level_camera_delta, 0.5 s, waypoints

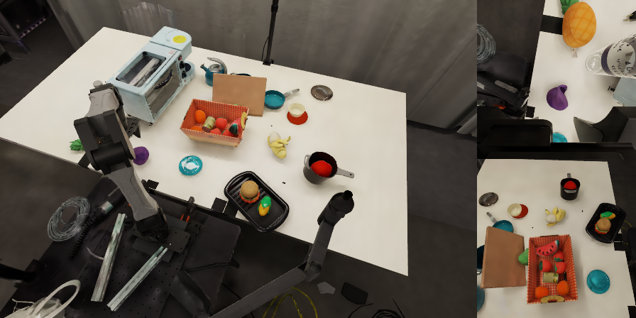R -400 793 577, -20 98 1, 12 1 99, 74. Camera 918, 0 84 54, 100 0 0

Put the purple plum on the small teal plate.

R485590500499489491500
